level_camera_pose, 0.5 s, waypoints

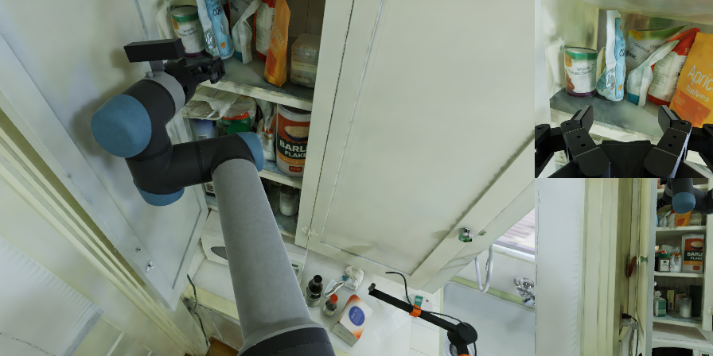R -144 297 590, 21 15 97, 97 -16 -19, 72. Camera 1332, 0 75 66, 100 0 0
R464574397521515597597484481072

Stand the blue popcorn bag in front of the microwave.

R461558412518514597597483484072
